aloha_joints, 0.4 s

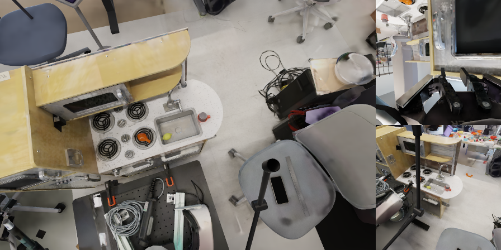R joints -37 -56 104 -129 -24 125 119, 364 364 415, 80 -54 -28, 57 82 2, 36. Camera 254 -196 1070, 28 -8 -96, -27 -96 0
[-0.651, -0.977, 1.820, -2.253, -0.412, 2.173, 2.079, 0.41]

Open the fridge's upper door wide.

[-0.785, -1.078, 1.948, -2.156, -0.306, 2.093, 2.103, 0.41]
